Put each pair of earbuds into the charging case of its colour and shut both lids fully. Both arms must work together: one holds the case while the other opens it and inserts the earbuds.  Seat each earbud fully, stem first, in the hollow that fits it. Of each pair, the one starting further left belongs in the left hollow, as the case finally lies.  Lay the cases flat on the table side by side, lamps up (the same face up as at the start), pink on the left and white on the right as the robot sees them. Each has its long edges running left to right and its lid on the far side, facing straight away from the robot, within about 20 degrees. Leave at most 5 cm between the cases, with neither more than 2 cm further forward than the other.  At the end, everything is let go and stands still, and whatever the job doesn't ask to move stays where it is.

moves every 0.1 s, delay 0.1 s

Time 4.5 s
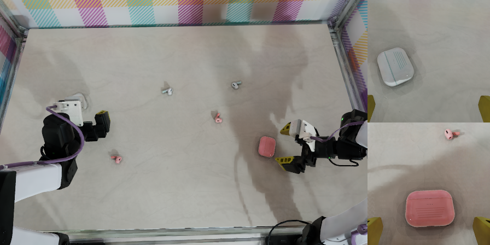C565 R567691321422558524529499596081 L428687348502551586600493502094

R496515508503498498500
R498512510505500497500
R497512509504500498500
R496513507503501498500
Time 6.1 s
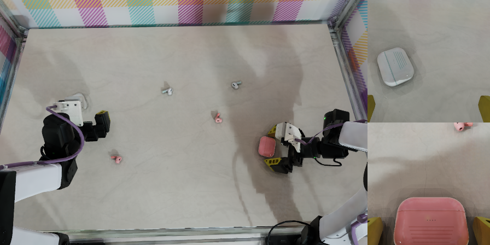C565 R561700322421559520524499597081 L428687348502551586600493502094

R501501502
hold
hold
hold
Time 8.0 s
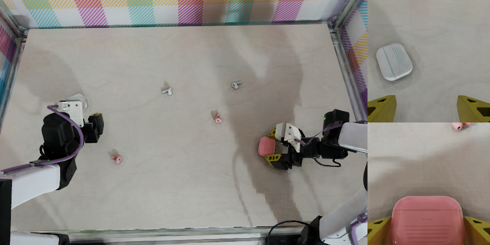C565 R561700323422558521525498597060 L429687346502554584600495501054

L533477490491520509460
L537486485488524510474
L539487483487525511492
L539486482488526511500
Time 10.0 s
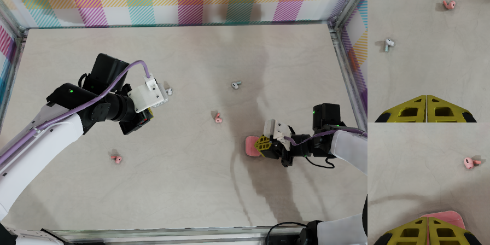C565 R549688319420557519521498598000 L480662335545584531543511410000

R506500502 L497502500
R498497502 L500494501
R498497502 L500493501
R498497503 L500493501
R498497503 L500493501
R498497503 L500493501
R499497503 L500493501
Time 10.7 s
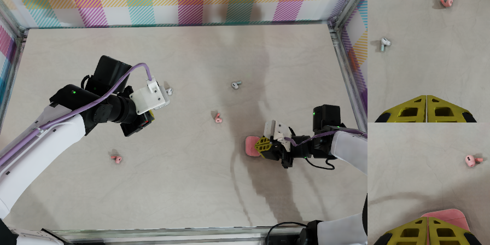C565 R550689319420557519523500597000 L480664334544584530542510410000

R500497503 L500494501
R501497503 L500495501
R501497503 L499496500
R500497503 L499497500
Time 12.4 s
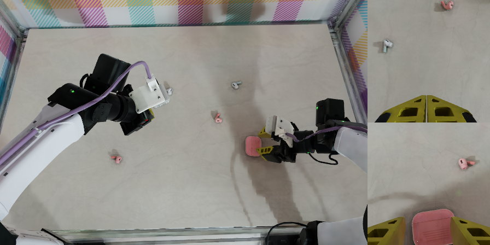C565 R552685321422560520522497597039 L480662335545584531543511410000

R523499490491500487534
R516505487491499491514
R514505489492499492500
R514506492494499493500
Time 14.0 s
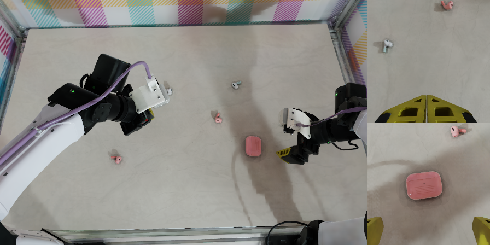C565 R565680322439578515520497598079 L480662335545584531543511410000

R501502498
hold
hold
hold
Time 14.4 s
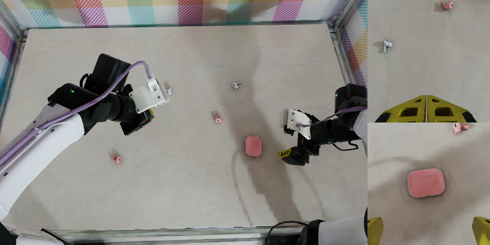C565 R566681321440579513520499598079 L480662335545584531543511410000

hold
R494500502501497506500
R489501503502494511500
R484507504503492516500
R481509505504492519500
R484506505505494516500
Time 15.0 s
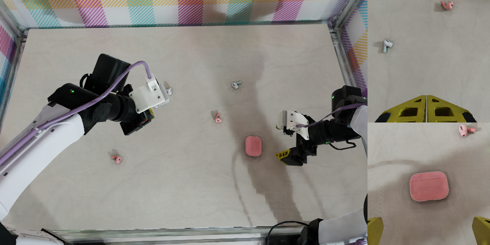C565 R564684321435576509516502599079 L480662335545584531543511410000

R487506506506495513500
R490505506508497511500
R491507507507498509500
R492507506507499508500
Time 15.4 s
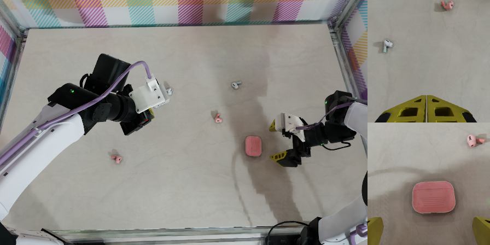C565 R561688321426567505509503599079 L480662335545584531543511410000

R492508504506499508500
R492508502505499508500
R492509502504499507500
R492508502504499507500
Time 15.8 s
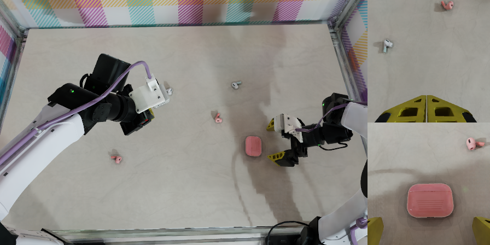C565 R560690322423564505508501600079 L480662335545584531543511410000

R493505502504500506500
R494503501504500505500
R494501500503500504500
R495501500503500504500
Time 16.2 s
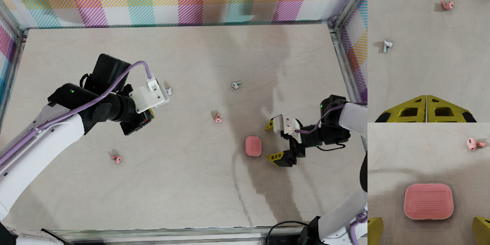C565 R559692323421561505507500600079 L480662335545584531543511410000

R495501500502500504500
R495501500502501504500
R496501499501501503500
R497500500
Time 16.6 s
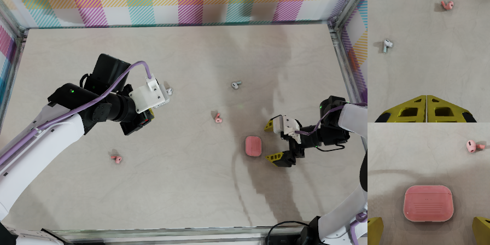C565 R559692322420560506507499600079 L480662335545584531543511410000

R498499501
hold
hold
hold
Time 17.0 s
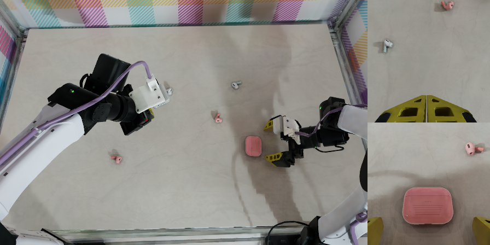C565 R558692323419558507507498600079 L480662335545584531543511410000

hold
R495506500
R491511501
R490512502
R490512504
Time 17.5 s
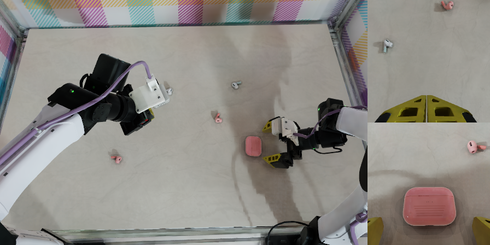C565 R558693322419559507508498600079 L480662335545584531543511410000

R491511505
R492510504
R492509503
R494507503
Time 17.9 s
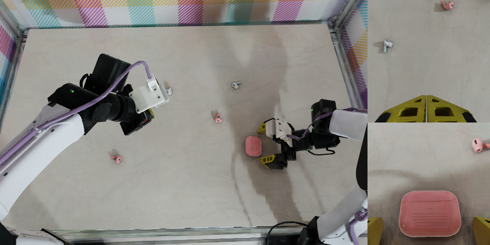C565 R555697323419559507508498600079 L480662335545584531543511410000

R494507503
R494508502
R493508502
R495506502
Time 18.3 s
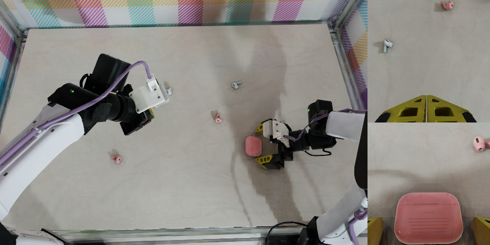C565 R553699323419559508508498600079 L480662335545584531543511410000

R496503502
R498502502
R498502501
R497502500
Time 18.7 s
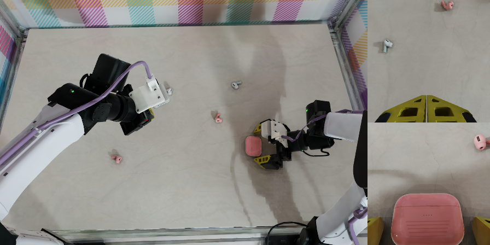C565 R553699323420559508508498600079 L480662335545584531543511410000

R497502500
R498501500
hold
hold
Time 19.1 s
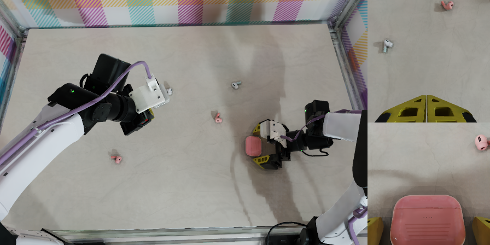C565 R552700323419559507508498600079 L480662335545584531543511410000

hold
hold
R500500500500500500460
R500500500500500500460
R500500500500500500460
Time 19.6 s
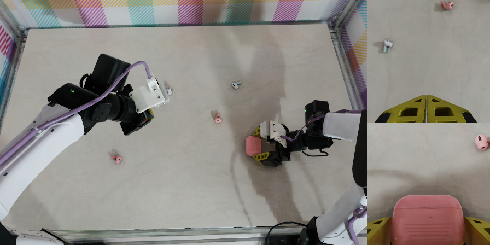C565 R552700323419559507508499600061 L480662335545584531543511410000

R500500500501500500460
R500500500501500500460
R500500500501500500460
hold
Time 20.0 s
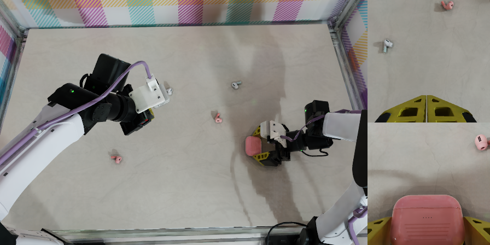C565 R552700323419559508508498600060 L480662335545584531543511410000

hold
hold
hold
R500494500
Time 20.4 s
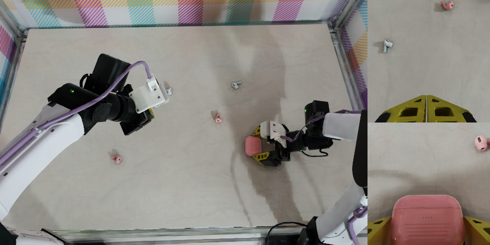C565 R552700323419558508508498600060 L480662335545584531543511410000

R500487500
R500475500
R499463500
R486459501501501501490 L507498496498505501500
R473460502503503503490 L515496492497511502500
R466466501503504504490 L520495489496515503500
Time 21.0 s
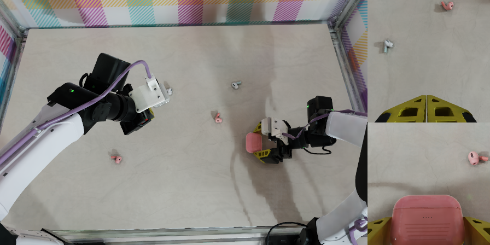C565 R550692323419558509508495600060 L480660335545584532542511410000

R463471503503506508490 L524502484493518503500
R463473510505507511490 L527512478489521505500
R461473513507507514490 L527514475487522505500
R458471516508505517490 L529512474487523504500
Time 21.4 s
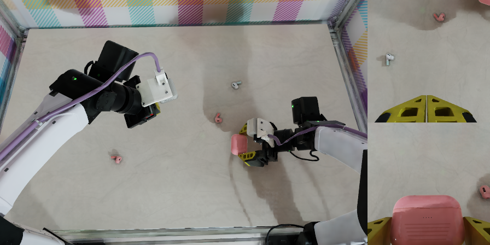C565 R537687319416554510510498599060 L486655335546584527531513406000

R456468519509504520490 L530509472487524503500
R460467521510503519490 L528510473488523503500
R462469521509501520490 L529517473488521503500
R465473520507500520490 L528523473488519503500
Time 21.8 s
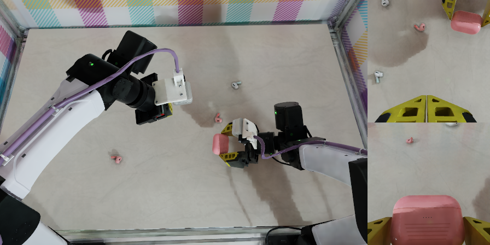C565 R526684319410542511512499599060 L493653332548586516516509402000

R468476517507499519490 L527526475488517502500
R477475514508499515490 L521524479489514502500
R480473513509499514490 L517524483491510501500
R483474513509499512490 L515523485492508501500
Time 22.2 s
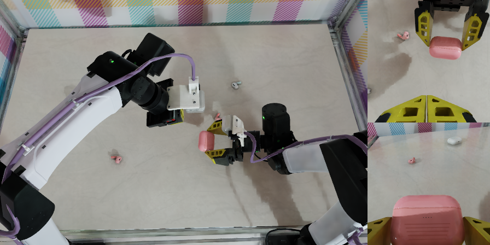C565 R515682321404527509510503599060 L500656328548588505502505400000

R483479510508498511490 L515524486493506500500
R486481509508498509490 L515527487492506501500
R487480511509499509490 L514528488493505500500
R488480512509499508490 L514530490493505500500
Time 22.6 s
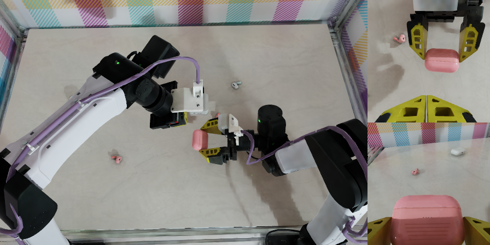C565 R511681321402520506507505600060 L502657327547588503500504400000

R488480512509499508490 L514529490493504500500
R487479513509499508490 L514529490493504500500
R490480513509500507490 L513528489493504501500
R493482512509501506490 L511527489492504501500
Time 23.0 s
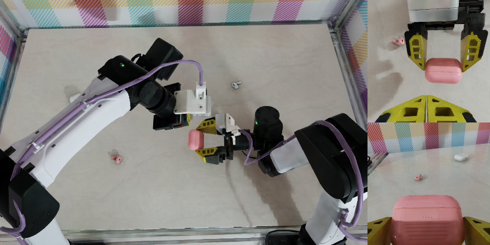C565 R508680321401515503504506600060 L504659327548588503499505400000

R495483512509502505490 L509525490492503501500
R496484512509502504490 L508524490492503501500
R496486511509502503490 L508523490493503501500
R497486511509502503490 L508523490493503501500
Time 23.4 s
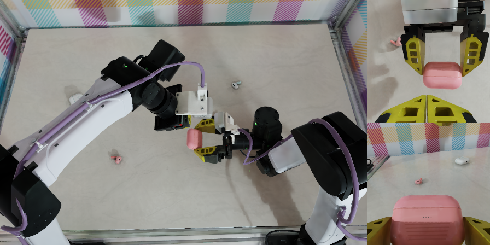C565 R507679321401513503503506600060 L504660327548588503498504400000

R497488510508502503490 L506520491493502501500
R498492508506502502490 L504512493495502500500
R499497505503502501490 L502503497
R500500504 L501499498
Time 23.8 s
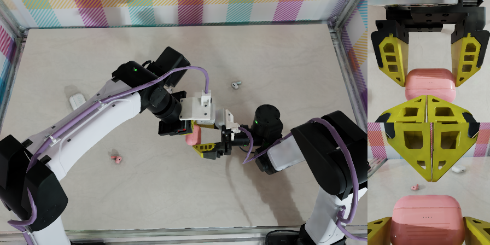C565 R507676323401510503503499600060 L506665325547588496496498400000

R501501503
R501501502
R501501502
hold
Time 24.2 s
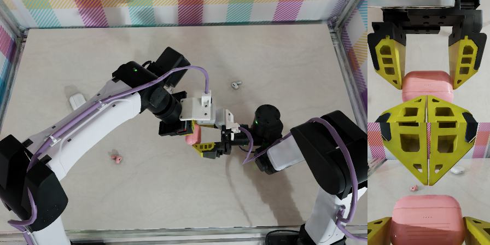C565 R506675323401510504504498600060 L507665325547588495495497400000

hold
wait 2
L499504500
L499509500501499501500
L499512500
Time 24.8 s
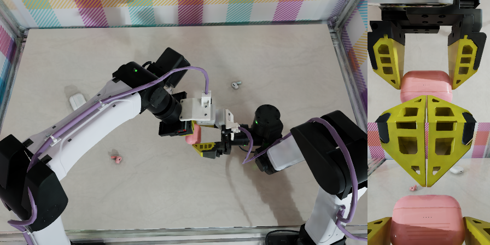C565 R506675323401510504504498600060 L507666324547588495495497400000

L500512502
L501506504
L500503503
R500497499 L495500502
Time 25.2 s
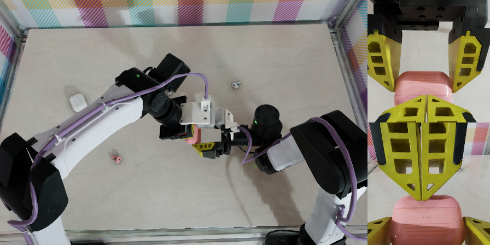C565 R507677324401511505505500600060 L507670324547588495495497400000

R499496499 L491499501
R499496499 L488500501
R500496499 L484501501
R500496499 L482502500
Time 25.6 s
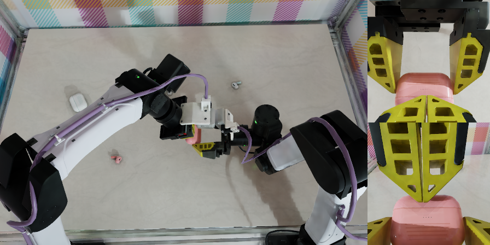C565 R507677324401511505505500600060 L507670324549587496495498400000

R500496499 L480503501
R500496499 L479503501500499504500
R500497499 L478503501500498505500
R500497499 L477502501500499505500
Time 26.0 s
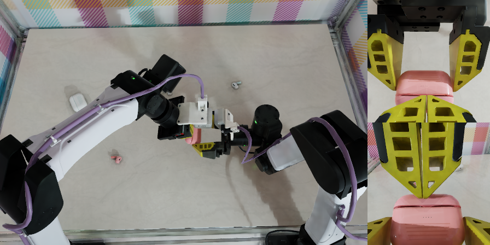C565 R507677324401511505505500600060 L506670324551586496495498400000

R500497499 L475502501500499505500
R500497499 L475501501500499505500
R499497499 L478501499500499505500
R499497499 L482500498500500505500
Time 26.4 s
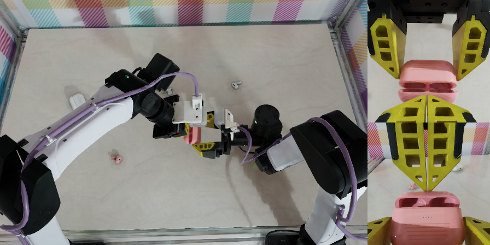C565 R507677324401511505505500600060 L503670325551586496497498400000

R500498499 L486499497501500505500
L489498497501501504500
L489498497501501504500
L489498498501500504500
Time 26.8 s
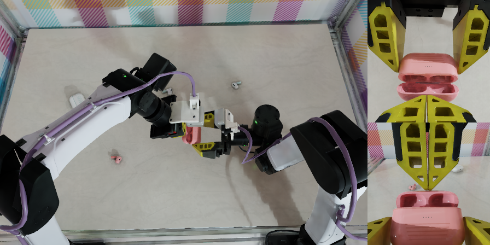C565 R506676324401510505505499600060 L501671325550587496497497400000

L490498498501500504500
L493499499501500503500
R500502501 L495499499
R500503501 L498498501
